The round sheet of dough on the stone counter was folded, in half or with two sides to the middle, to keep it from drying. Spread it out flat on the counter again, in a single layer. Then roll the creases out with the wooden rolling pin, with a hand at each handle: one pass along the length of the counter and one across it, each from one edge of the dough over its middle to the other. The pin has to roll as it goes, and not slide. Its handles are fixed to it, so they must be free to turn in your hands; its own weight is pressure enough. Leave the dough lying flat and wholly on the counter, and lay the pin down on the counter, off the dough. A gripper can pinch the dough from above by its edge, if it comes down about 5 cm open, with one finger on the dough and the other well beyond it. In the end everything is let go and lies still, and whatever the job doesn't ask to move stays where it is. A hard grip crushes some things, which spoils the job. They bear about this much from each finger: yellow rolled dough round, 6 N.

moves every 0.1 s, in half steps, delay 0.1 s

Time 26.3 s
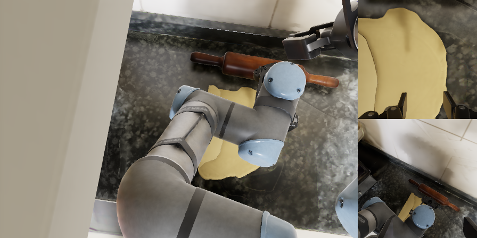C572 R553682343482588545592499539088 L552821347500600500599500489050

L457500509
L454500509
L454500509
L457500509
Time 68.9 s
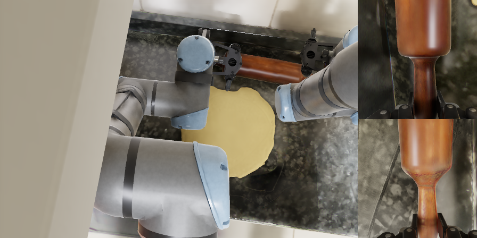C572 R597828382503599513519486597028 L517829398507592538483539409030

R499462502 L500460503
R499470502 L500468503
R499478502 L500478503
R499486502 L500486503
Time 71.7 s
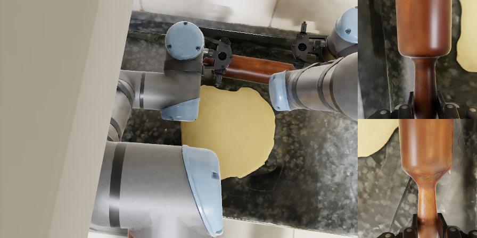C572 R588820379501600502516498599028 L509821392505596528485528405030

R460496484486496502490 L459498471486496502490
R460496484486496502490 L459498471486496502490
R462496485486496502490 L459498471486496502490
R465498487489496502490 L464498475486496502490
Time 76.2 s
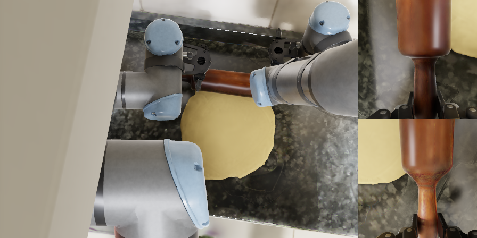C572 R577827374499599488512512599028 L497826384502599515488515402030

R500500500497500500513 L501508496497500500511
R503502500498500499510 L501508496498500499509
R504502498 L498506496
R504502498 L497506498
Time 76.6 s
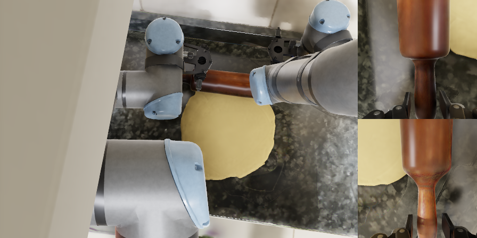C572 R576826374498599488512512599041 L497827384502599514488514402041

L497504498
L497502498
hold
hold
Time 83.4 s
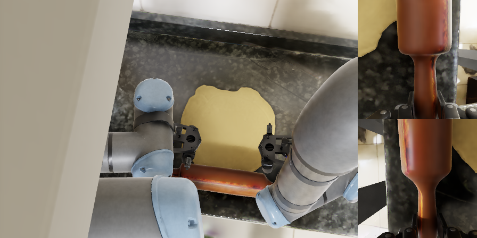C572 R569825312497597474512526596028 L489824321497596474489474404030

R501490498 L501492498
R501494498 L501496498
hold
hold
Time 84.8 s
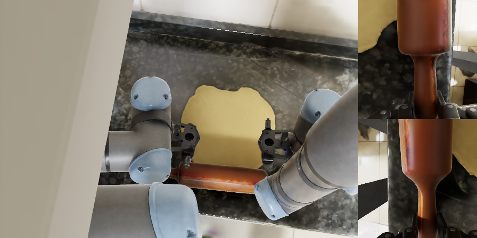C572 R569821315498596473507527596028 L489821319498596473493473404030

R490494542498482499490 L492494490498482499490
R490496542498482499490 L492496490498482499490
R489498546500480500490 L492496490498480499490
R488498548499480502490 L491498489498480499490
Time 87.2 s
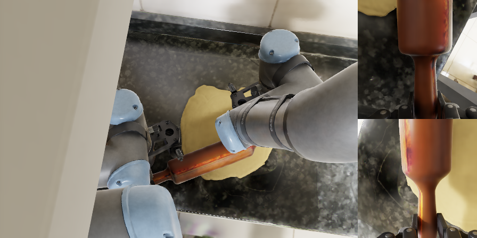C572 R559820345511596473462529588028 L486820312511596473538471412030

R480502539502482501490 L502498494503482500490
R478500538502482501490 L502500494503482500490
R477500540502480501490 L503500495503482500490
R476500542502480501490 L505500493502480501490
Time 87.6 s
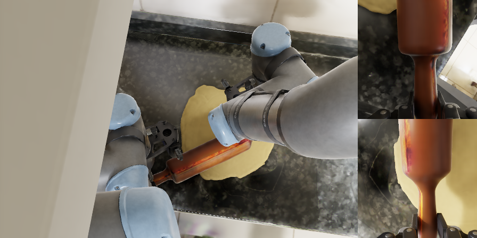C572 R557820350513596475455528585028 L486820311513596475545472415030

R473500542502478501490 L505500493502480501490
R475502539502480501490 L505500493502480501490
R474502538502480501490 L503500495502480501490
R472502539502480501490 L505498496502480501490
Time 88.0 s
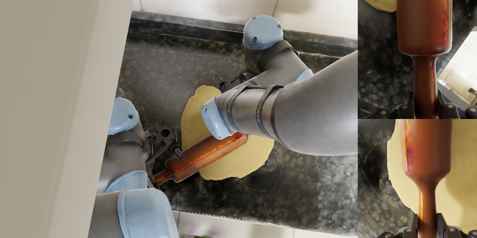C572 R554819355514596477448527581028 L487820310515596477552473419030

R472502539502480501490 L505498496502480501490
R471502541503480500490 L507498497503480502490
R474502538503482500490 L507498497503482502490
R474502538503482500490 L507500497503480502490
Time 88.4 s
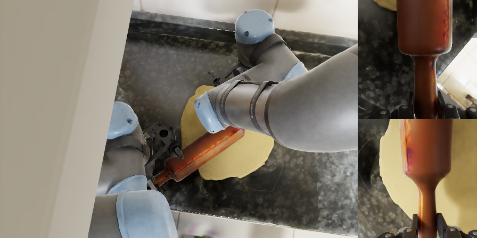C572 R551819359516597479441526576028 L487820310516596479559474424030

R471502538503480502490 L508500499503480502490
R471500538503480502490 L508500499503480502490
R470500540503478502490 L510500497503480502490
R470500535503480502490 L508498499503482502490
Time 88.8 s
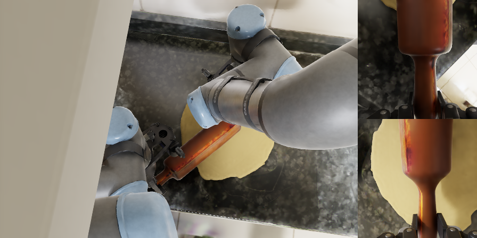C572 R547819364516597482435525572028 L488820309516597481565475428030

R470502535503480502490 L508498499503480502490
R469502534503480502490 L510498500503480502490
R467502536503480502490 L510498500503480502490
R466502537503480502490 L512500501503480502490
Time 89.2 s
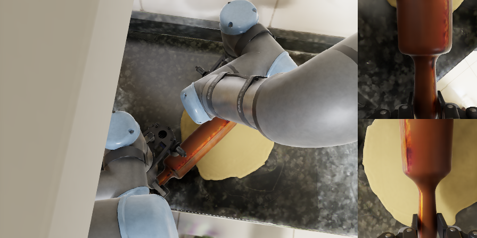C572 R544819368517597484429523567028 L490820309517597484571477434030

R469502534503482502490 L509500501503482502490
R469502534502482504490 L510500502504482505490
R469502534502480504490 L512498501504480505490
R466502535502480504490 L513498502504480505490
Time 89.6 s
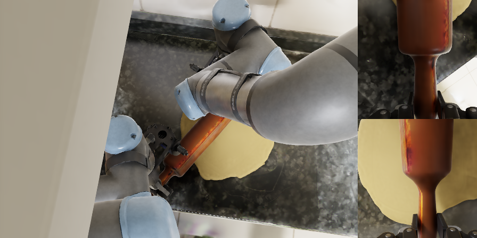C572 R540819372517598487424521561028 L491820309517598486576479439030

R463502535504478505490 L513498502504480505490
R469502530502482504490 L510500502502482504490
R468502529504482505490 L510500502504482505490
R466500530504482505490 L512500504504482505490
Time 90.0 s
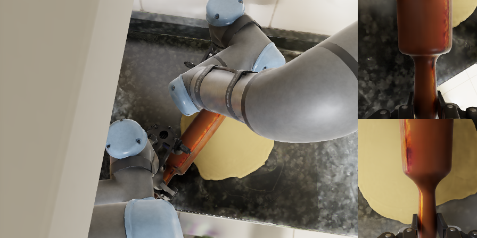C572 R537819376516598489419519556028 L492819309516598489581481445030

R464500531504480505490 L512500504504480505490
R463500532504480505490 L514500505504480505490
R470502525502484504490 L509500504502484504490
R469502527502484504490 L511500505504484505490
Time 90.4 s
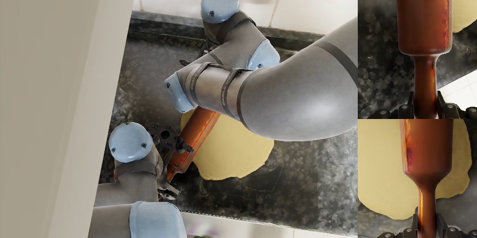C572 R533819380514599492414516549028 L494819309514599492586483452030

R467502526504482505490 L511500505504484505490
R463502528504480505490 L513500506503482507490
R462502530504480505490 L514500508503480507490
R468502524504484505490 L511500505501484506490
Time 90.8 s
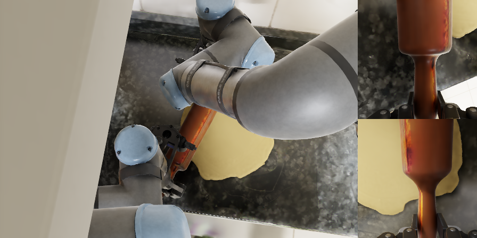C572 R530819382513599494411514543028 L495819310513599494589486457030

R467502523504484505490 L513500506503482507490
R466502525503482507490 L513502506503482507490
R462502527503480507490 L513502509503480507490
R459502527503480507490 L515502510504480508490
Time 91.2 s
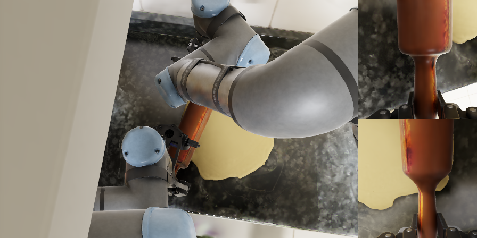C572 R526819386511599496407511536028 L497819311510599496593489464030

R465502522503484507490 L511502508503484507490
R465502522503482507490 L513502509503482507490
R465504522503482507490 L513502509503482507490
R462504522501482508490 L515504510503482507490
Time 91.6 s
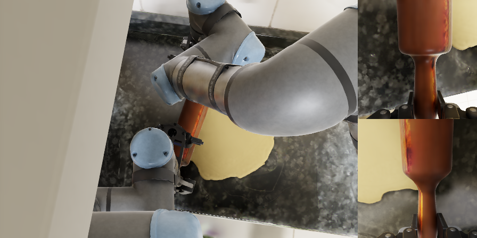C572 R522819388508600498405508529028 L499819311508600497595492471030

R462504522501482508490 L514504512501482508490
R466504520503484507490 L512504511501484508490
R467508519503484507490 L512508511503484507490
R470510515501486506490 L510510510501486506490
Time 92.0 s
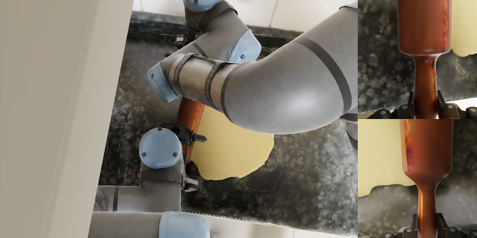C572 R518819391505600499403505523028 L500819312505600498597495477030

R472514515501488506490 L509512509501488506490
R476514513501488506490 L509514509501490506490
R478514511501490506490 L507514507501490506490
R479514509502490504490 L507512507501492506490
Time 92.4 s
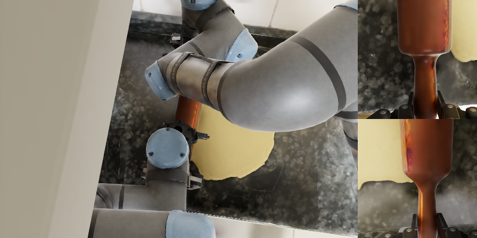C572 R515820392503600499402503518028 L501821313503600499598497483030

R483512507500492503490 L505510506500492503490
R485512507500494503490 L504512505500494503490
R489514505 L504512505
R490514503 L502514504
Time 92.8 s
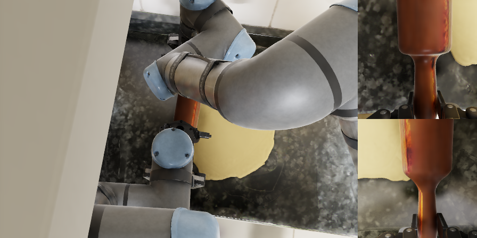C572 R513822393501600500401501515028 L502822314501600499599499486030

R492514504 L502514504
R493514503 L500512503
R493512503500498500490 L500512503500498500490
R493512503 L500512503
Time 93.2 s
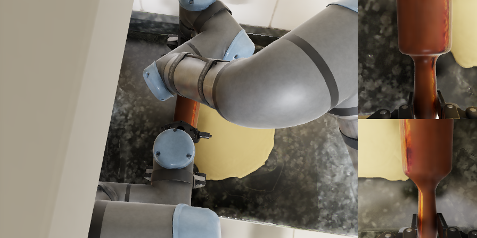C572 R513823394501600500401501514028 L502823314501600499599499487030

R493510503 L500510503
R493510503 L500510503
R493510503502498501490 L500510503500498503490
R493510503 L500510503
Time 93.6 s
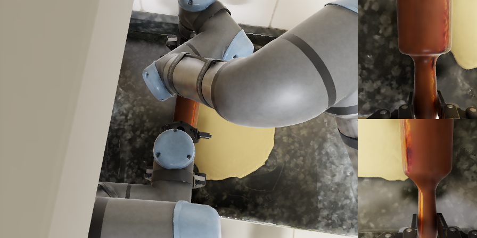C572 R512824394501600499401501513028 L502824314501600500599499487030

R493510503 L500510503
R494510501 L502508501
R497510500 L502508501
R497510500 L502508501
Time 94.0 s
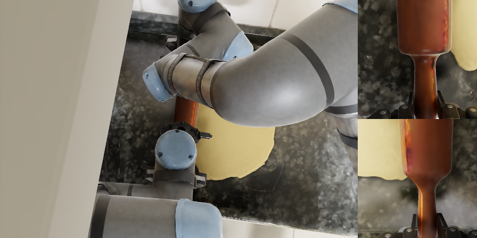C572 R512825394500600500401500513028 L502825315500600500599500488030

R497510500 L502510501
R497510500 L500510500
R497508500 L499508502
R497506500 L499506502
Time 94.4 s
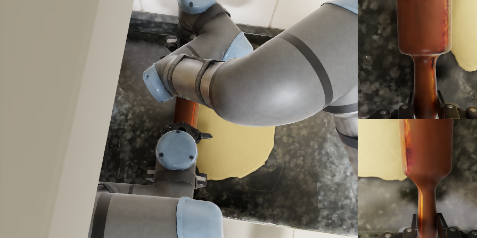C572 R512826394500600500401500513028 L503826314500600500599500488030

R497504500 L499504502
R497504500
R497502500
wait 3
R498500499500498500514 L500500500500500500514
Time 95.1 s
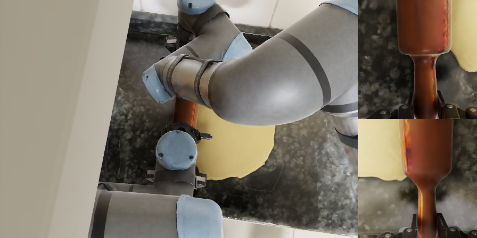C572 R512827394500600500401500512028 L502827315500600500599500488030

R500500500500498500513 L500500500500500500511
R500500500499498502513 L500500500500500500511
R501500498499500502513 L502500501500500500511
R501500498500500500510 L501500498500498500509
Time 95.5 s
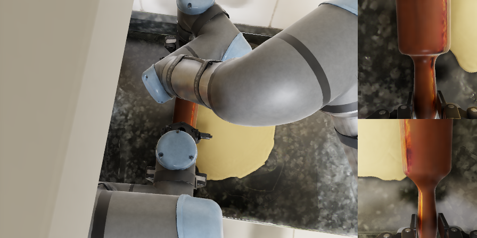C572 R511827394500600500401500512036 L502827315500600500599500488037

hold
hold
hold
hold
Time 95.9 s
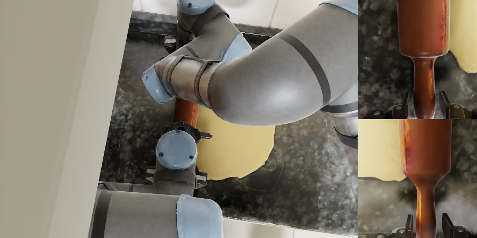C572 R511827394500600500401500512041 L503827315500600500599500489041

hold
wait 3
R510500500 L512500501
R523500499 L523500499
R534500497 L536500498
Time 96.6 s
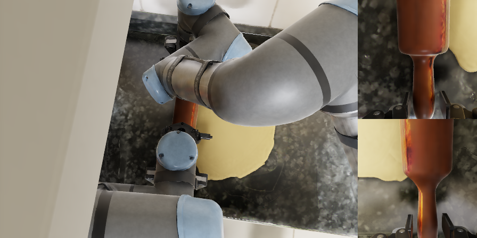C572 R512827394500600500401500512041 L503827314500600500599500489041

R542500496 L543500498
R546500493 L547502496
R549502493 L548502495
R543502494 L542502496
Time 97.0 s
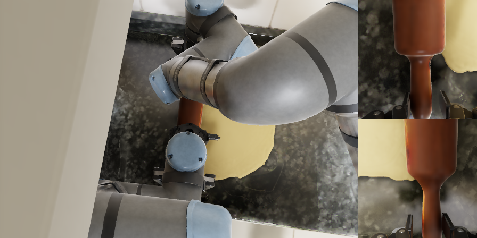C572 R516827394500600500401500512041 L508827314500600500599500489041

R545502495 L543502494
R545502495 L543502494
R545500495 L545502495
R548500495 L548502495
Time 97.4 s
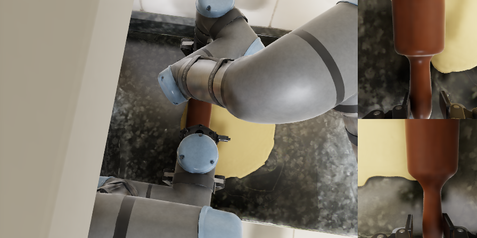C572 R522827393500600500401500512041 L513827313500600500599500489041

R548500495 L548502495
R549502493 L549502496
R543502494 L542502496
R543502494 L545502495
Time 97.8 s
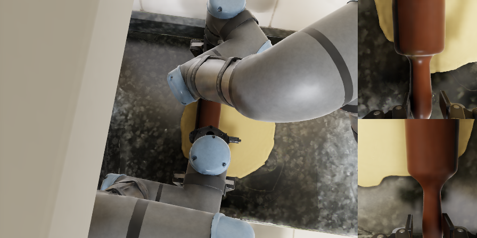C572 R528827392500600500401500512041 L519827313500600500599500489041

R545502495 L545502495
R545502495 L546502493
R548502495 L548502495
R548500495 L548502495
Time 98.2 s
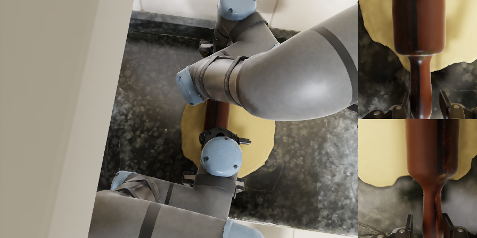C572 R533827392500600500401500512041 L524827312500600500599500489041

R551500494 L548502495
R545500495 L542502496
R545502495 L543502494
R543502494 L545502495
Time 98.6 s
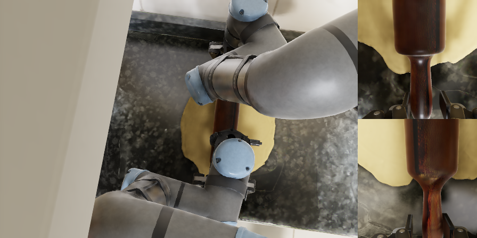C572 R539827391500600500401500512041 L530827311500600500599500489041

R546502493 L548502495
R548502495 L548502495
R548502495 L548502495
R549502493 L548502495
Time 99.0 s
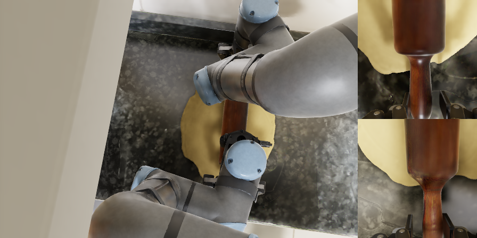C572 R545827390500600500401500512041 L536827311500600500599500489041

R543500494 L542502496
R543500494 L545502495
R545500495 L545504495
R546502493 L547504496
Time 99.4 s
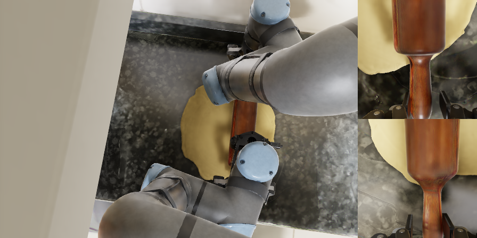C572 R550827390500600500401500512041 L541827310500600500599500489041

R548502495 L548504495
R548502495 L548502495
R549502493 L549502493
R543502494 L543502494
